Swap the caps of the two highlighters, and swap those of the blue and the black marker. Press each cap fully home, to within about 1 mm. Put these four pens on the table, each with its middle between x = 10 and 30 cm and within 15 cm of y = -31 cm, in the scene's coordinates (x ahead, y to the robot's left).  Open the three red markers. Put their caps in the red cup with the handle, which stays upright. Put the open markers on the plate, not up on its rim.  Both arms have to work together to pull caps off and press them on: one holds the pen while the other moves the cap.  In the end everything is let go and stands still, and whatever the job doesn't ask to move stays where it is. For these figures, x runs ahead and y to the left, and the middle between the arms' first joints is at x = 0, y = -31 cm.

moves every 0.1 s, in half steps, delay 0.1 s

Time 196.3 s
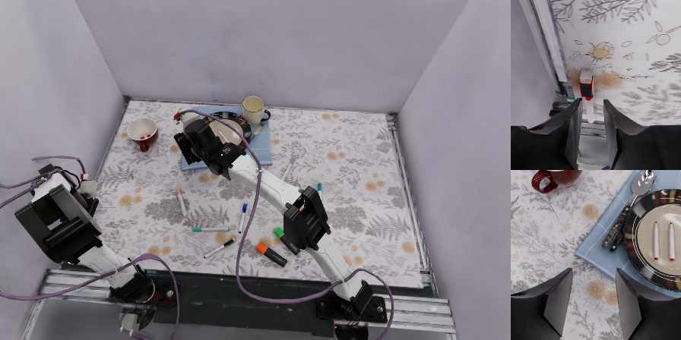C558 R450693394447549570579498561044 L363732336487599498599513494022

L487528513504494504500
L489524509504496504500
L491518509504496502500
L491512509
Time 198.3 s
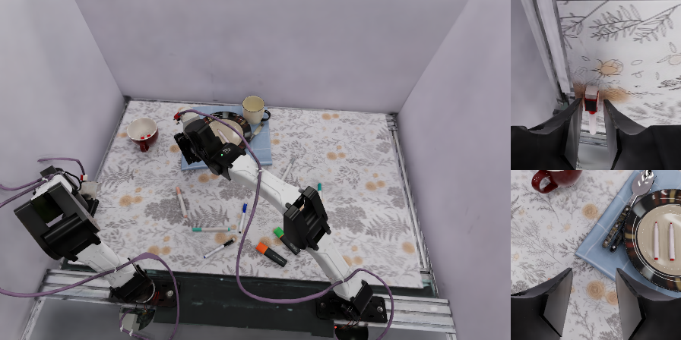C558 R450693394447549570579498561044 L362735336486599499599514497013

L494502504500500502487
L494502504500500502488
L496502504502500502488
L496502506502500502488
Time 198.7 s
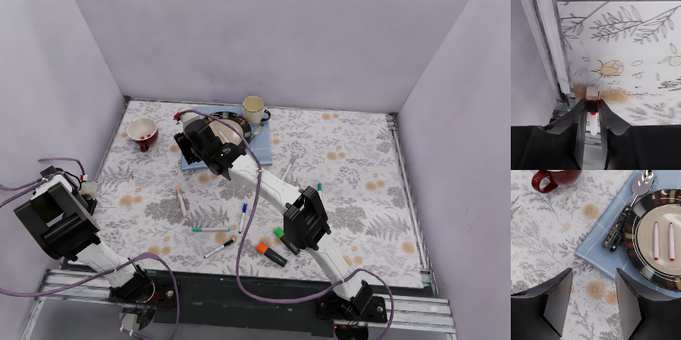C558 R450693394447549570579498561044 L362735336486599498599514497012

L502478500498500498490
L508452493496500496490
L538418519499484488490
L570386547502470480490
L605390582506460473490
L640410604507460465490
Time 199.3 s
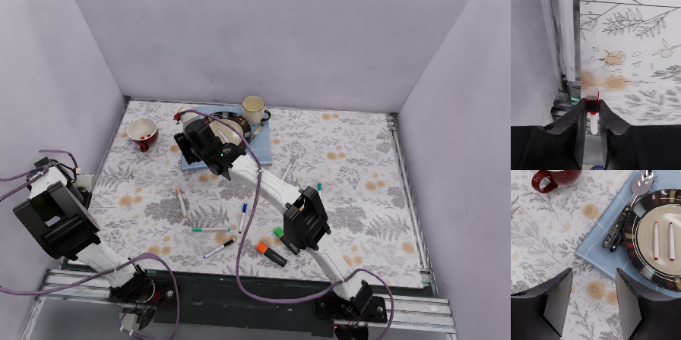C558 R450693394447549570579498561044 L364723344488599501599512508012

L662444604503460458490
L668462597498458454490
L662464598499456458490
L656458602501456460490
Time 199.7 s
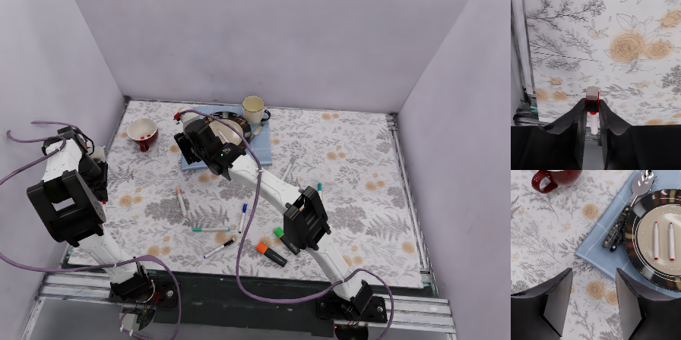C558 R450693394447549570579498561044 L384719364503600505597496523012

L655454607501458462490
L653454607501458462490
L652456605501458462490
L654456603499458462490
